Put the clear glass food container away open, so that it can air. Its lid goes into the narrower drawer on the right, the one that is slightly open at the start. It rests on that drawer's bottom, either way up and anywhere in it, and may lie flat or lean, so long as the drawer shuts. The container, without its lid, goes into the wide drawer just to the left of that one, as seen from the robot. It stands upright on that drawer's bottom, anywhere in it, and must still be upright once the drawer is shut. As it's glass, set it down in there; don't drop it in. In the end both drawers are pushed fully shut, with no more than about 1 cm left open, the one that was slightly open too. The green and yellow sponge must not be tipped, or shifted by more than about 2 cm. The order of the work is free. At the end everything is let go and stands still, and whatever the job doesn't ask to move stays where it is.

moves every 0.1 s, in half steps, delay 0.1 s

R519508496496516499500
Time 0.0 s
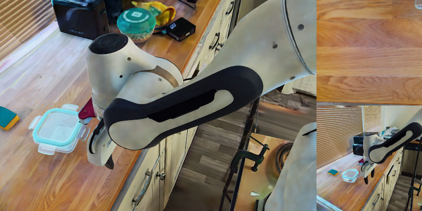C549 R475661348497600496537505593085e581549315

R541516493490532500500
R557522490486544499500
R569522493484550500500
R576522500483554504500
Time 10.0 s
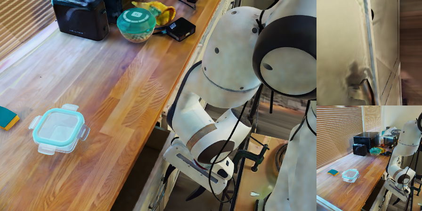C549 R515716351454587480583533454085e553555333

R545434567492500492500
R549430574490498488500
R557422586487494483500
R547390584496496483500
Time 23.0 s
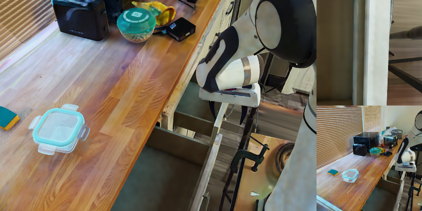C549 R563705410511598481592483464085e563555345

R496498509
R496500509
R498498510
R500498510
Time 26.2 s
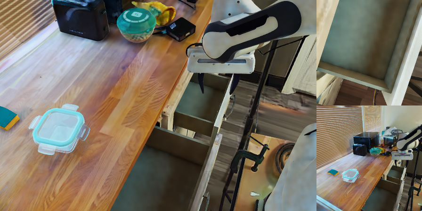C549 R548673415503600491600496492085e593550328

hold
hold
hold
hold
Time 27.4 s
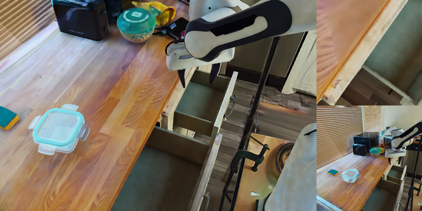C549 R526663416502600501596498528085e589550327

R267492453498418489500e353506537
R248502416494406489500e344514531
R304506432492428490500e372514525
R280510392490422492500e367520520
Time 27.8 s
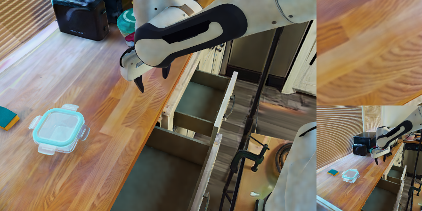C549 R492657407501600507573495568085e576550329

R279516361487416493500e370526514
R332518389487436495500e395522514
R336522370485438495500e396526508
R360526375485444495500e405526506
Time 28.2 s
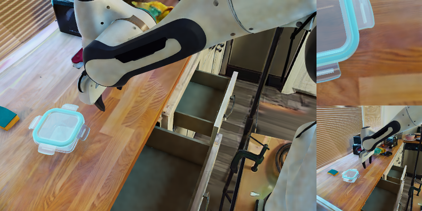C549 R464655389499600507541494591085e563551329

R386526393485454495500e417524504
R421528429487472493500e431522505
R455530463489486494500
R474530486489496494500
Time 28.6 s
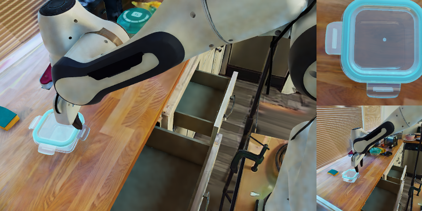C549 R450654375497600505520496598085e557552328

R482528490489498494500
R482526490489500494500
R480526487489500494500
R481526492491500494500
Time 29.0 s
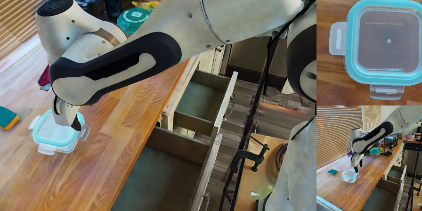C549 R449655374498600503518497598085e556553328

R484524497495500495500
R490520498
R495510497
R499500496
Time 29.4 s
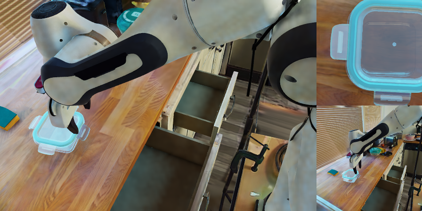C549 R447658374500600500518500598085e552554329

R503494495
R505492497
R507494497
R509494498
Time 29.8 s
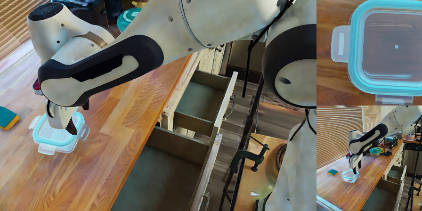C549 R446659374500600500518500598085e551555329

R509494498
R507494495
R507494495
R507496495
R507500495
R507502497
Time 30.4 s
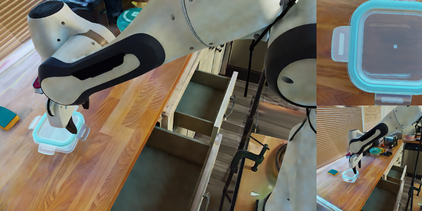C549 R446658374500600500518500598085e551554329

R505504497
hold
hold
hold
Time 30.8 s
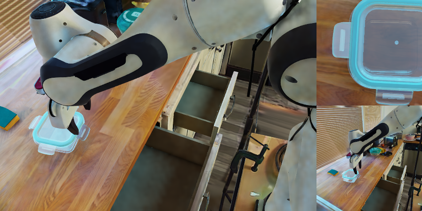C549 R448658373501600500518500598085e552554329

R496500501
R496500501
R496500501
R496500501
R496500501
R498500502
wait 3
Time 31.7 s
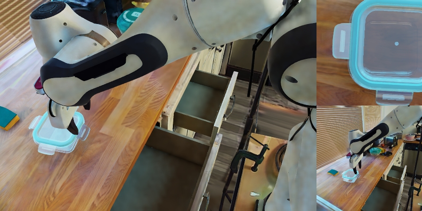C549 R447658373500600500518500598085e552554329

hold
R500524500500502500500
R500544498500504500500
R498558498
R498550500
R494548501498504498500
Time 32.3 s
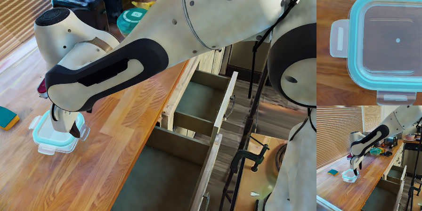C549 R448662373499600500519500598085e552554329

R489542502
R487542501
R485540501500504500500
R487538501
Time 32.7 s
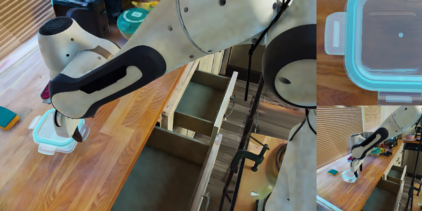C549 R449666373500600501521500598085e550555329

R488536499
R488534499
R488534499498502498500
R487528501
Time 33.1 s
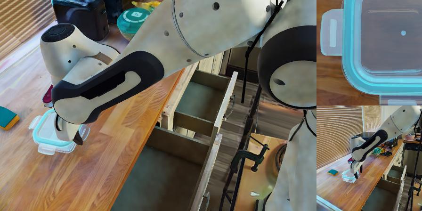C549 R449670372499600501522499598085e549555330

R487524501
R487518501
R487516501
R487514501
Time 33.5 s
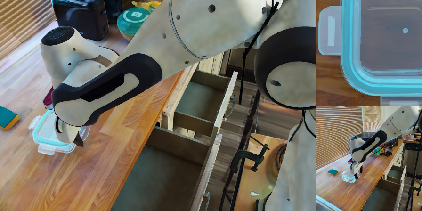C549 R449671372500600501522499597085e548556330

R487514501
R487514501
R487510503
R489504504
R491500504
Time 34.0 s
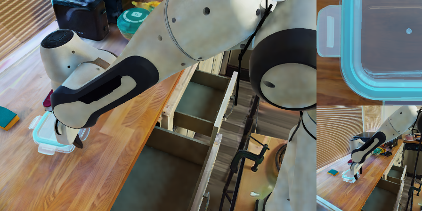C549 R448673372500600500523500597085e547556330

R495496503
R500496500
R504496499
R506498499
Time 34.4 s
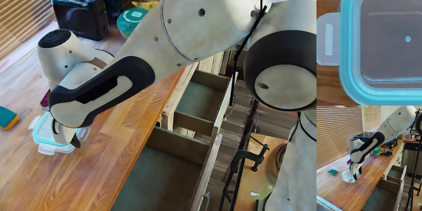C549 R446673373500600501523500597085e546557330

R506498499
R506498499
R506498499
R506498499
R506498499
R506498499
R504498499
R504498499
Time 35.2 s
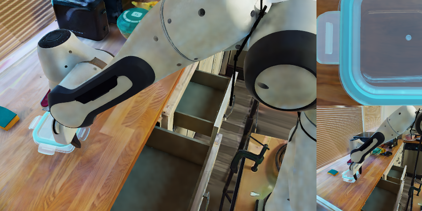C549 R447673372500600500523500597085e546557330

R504496501
R498496502
R491496502
R487496503
R487496503
R489498504
R491500502
R493502503
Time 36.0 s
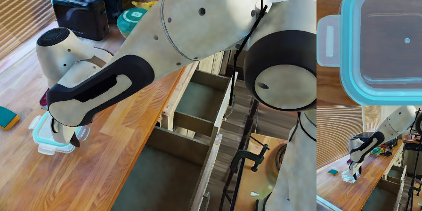C549 R446672373500600500523500597085e546557330

R493504503
R493504503
R493504503
R493506503
R496506501
R498504502
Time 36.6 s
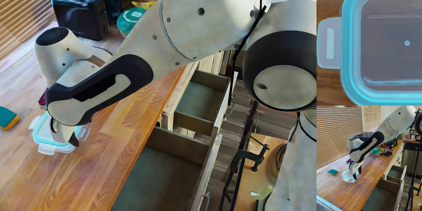C549 R445672373500600500523500597085e545557331

hold
hold
hold
hold
